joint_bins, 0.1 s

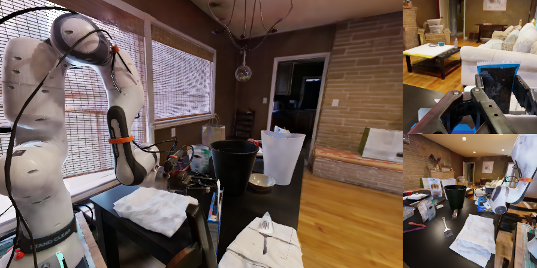R joints -17 7 10 -160 -128 98 -11, 439 -252 225, 53 -85 -1, -85 -53 0, 42. Camera 1 -601 537, 70 68 -21, 70 -71 2

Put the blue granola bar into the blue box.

128 130 128 129 128 127 129 6
